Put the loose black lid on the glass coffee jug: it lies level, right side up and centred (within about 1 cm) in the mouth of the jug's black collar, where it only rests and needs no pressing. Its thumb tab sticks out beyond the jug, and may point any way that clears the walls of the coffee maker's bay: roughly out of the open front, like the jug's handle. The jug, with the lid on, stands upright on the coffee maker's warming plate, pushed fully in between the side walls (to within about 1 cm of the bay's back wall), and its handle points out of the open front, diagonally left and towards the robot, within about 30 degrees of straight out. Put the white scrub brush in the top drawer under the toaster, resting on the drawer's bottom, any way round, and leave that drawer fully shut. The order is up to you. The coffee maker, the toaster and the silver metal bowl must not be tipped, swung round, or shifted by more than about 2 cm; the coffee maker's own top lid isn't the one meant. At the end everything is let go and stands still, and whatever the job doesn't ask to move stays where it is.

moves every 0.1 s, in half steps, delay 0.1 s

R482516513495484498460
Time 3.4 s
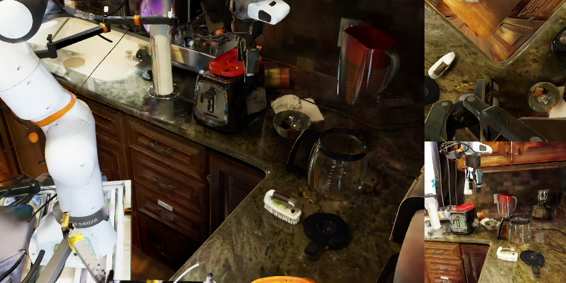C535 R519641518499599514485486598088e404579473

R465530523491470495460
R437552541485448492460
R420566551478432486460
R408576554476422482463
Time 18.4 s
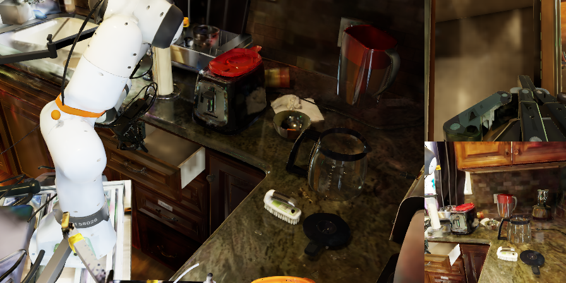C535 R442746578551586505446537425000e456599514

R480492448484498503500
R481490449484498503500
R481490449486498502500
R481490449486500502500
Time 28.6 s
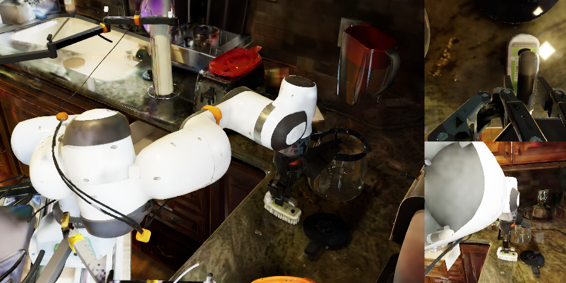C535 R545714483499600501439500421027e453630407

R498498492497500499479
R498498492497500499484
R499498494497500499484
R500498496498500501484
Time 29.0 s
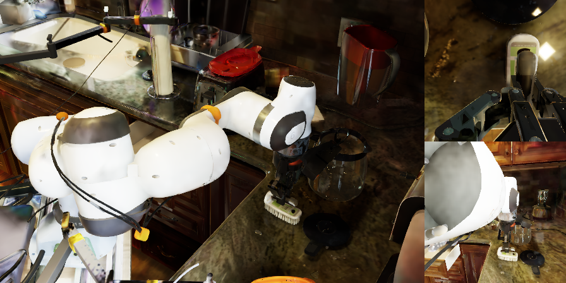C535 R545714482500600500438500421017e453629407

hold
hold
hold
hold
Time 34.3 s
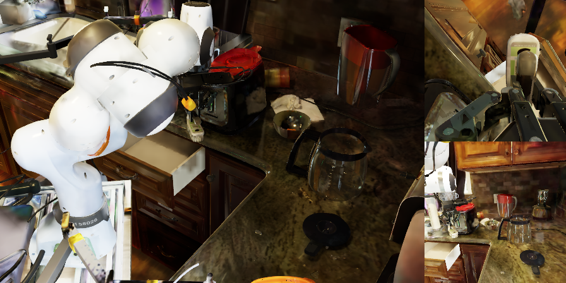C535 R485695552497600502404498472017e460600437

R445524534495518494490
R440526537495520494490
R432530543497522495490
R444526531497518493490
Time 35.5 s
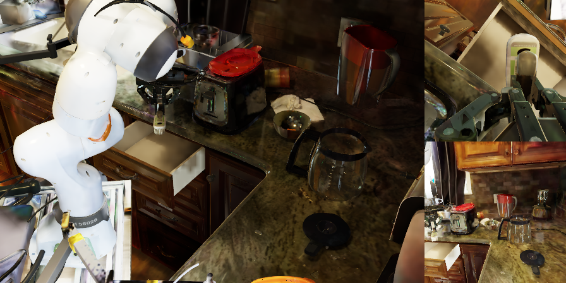C535 R455704573497600502400497497017e456588463

R452548525495516494490
R455556528497518493490
R456560529497518495490
R467576524497514493490e433476602
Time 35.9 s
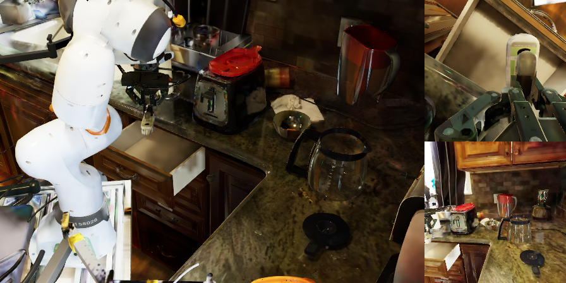C535 R447708578497600502400497503017e452585473

R481592516497510493490
R497586508496508491490
R506580499496504491490
R514564493495500489490
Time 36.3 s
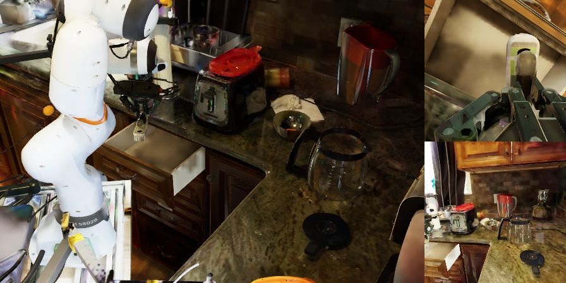C535 R441719583496600502401495509017e445583486

R514568491496498491490
R510554489497498493490
R503548483
R497568479
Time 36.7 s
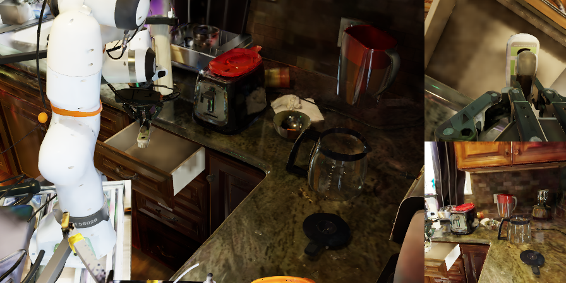C535 R443726585501600502400500509017e440583495

R492592479
R485586478494500507490
R478600477494500510490
R476602478494500510490
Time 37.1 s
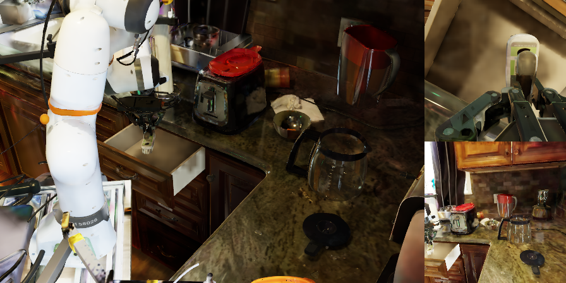C535 R445734584503600502400503508017e446587501

R478592482494500507490
R475590481495500509490
R475582481496500506490
R477576480496500506490
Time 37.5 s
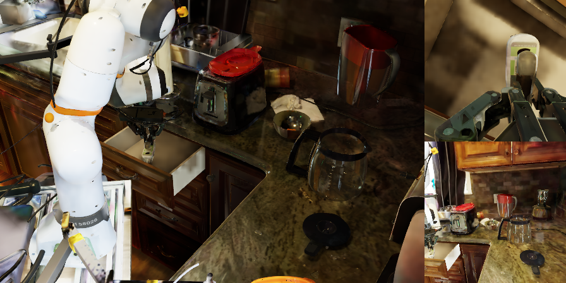C535 R445742584502600502400502509017e453592505

R477566480496500506490
R477560480496500506490
R477554480495500504490e525532530
R478552477495500504490e520530528
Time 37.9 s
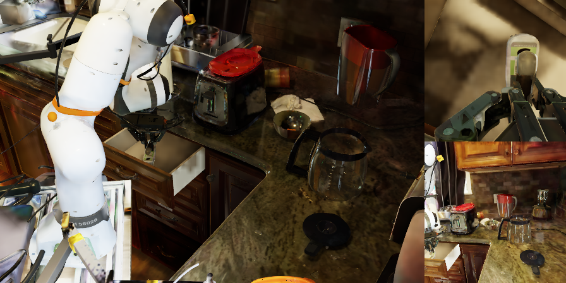C535 R445749585502600502400501509017e457596510

R476550476
R476550476
R476550473
R476548473
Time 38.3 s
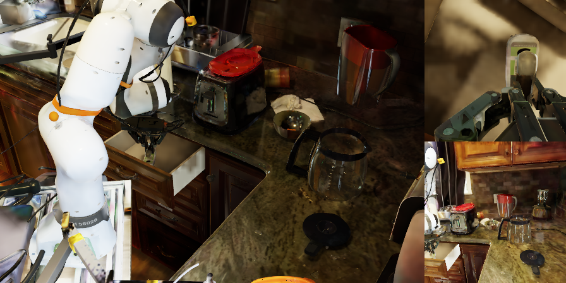C535 R445751585502600502400502509017e457598512

R478542473495500504490
R476536473495500504490
R476532473
R476530473
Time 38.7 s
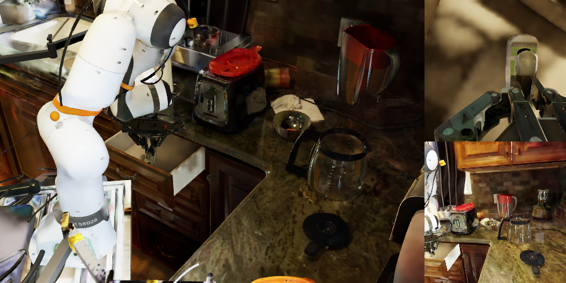C535 R445753585502600501400501510017e458600513

R478530473
R481528474
R485520478
R491510485
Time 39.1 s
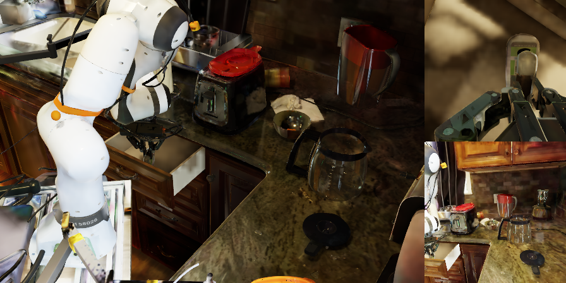C535 R443757583500600500400500509017e460601514

R497500493
R499494498
R502494499
R502494499
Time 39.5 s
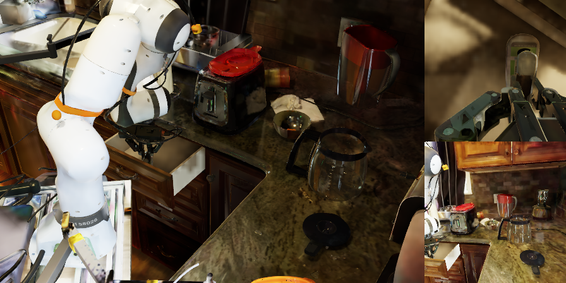C535 R442758582499600499400499509017e460602515

R504494498
R504494498
R504494498
R504494498
R504494498
R502494499
R502496499
hold
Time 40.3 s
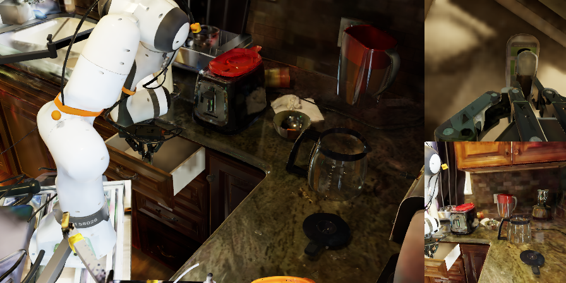C535 R443757582500600500400500509017e460601515

hold
hold
hold
R497500499501500502520
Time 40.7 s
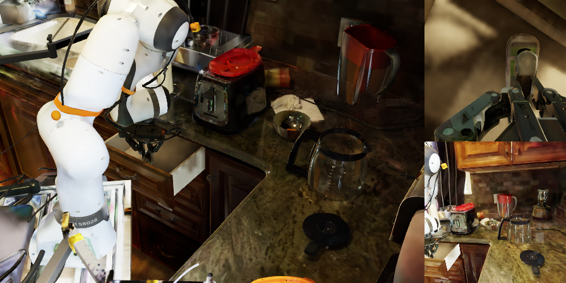C535 R443757582500600500400500509017e460601514

R497500499501500502520
R498500501501500502520
R498500501500500500510
hold
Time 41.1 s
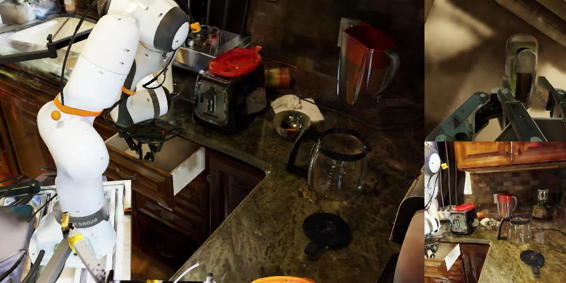C535 R443757582500600500400500509038e460601514

hold
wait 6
R497474499
R495444498
R493400494
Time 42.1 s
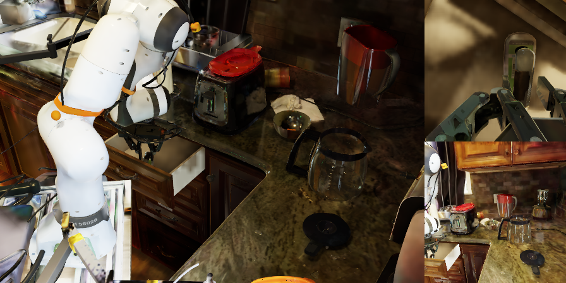C535 R441755583499600501401499510037e458599512

R496366486
R487372477502510486500
R478392466504522476500
R464432457507530468500
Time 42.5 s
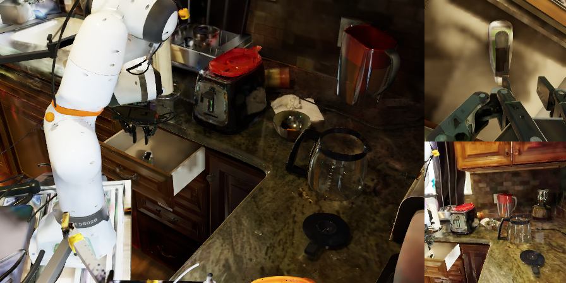C535 R437739585498600504401497514037e451591504

R455456461511540466500
R451470472515544466500
R449474482518544467500
R453474489520544468500
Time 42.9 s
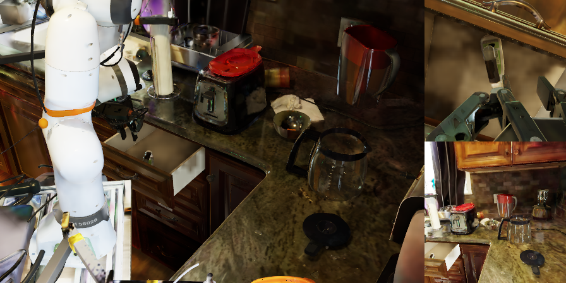C535 R429733580513599506406511532037e433583500

R456476492519546469500
R452480487520544466464
R443484483521540464464
R433496474521530464467
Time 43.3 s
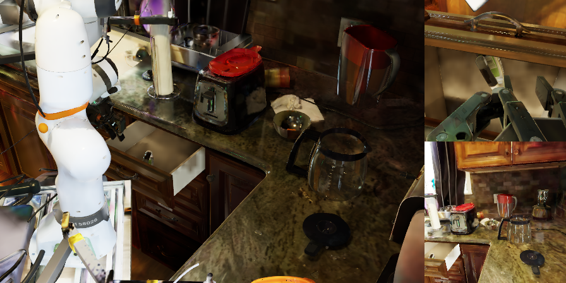C535 R420731577529595510418520553028e424581498

R428506470521522464477
R425516467520516466488
R439546478513510476500
R454574491507506488500
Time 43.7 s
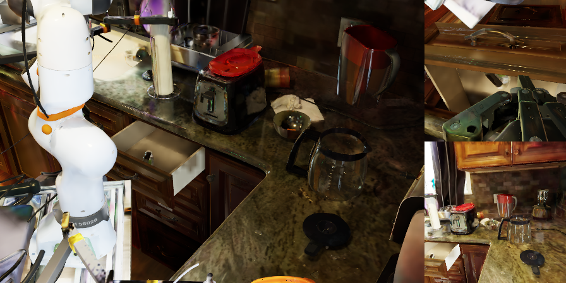C535 R409731570551584517430529565000e421583503

R466598503502506495500
R481618511496506500500
R489628514493506503500
R491620513491506504500
